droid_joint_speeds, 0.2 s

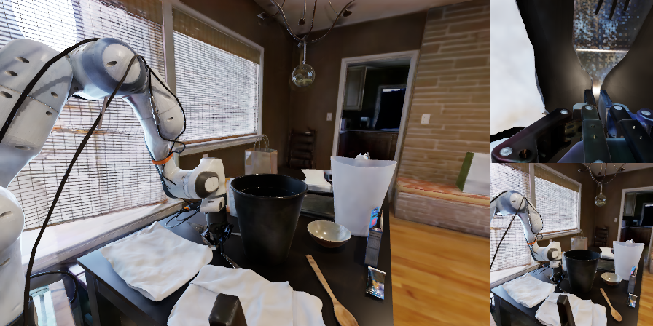R joints 16 30 -8 -124 -9 152 112, 548 51 16, -1 -14 -99, 100 -10 0, 10. Camera 85 -525 510, 70 68 -21, 70 -71 1

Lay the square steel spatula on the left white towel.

[0.13, -0.48, -0.06, -0.22, -0.02, -0.25, 0.07, 1.00]
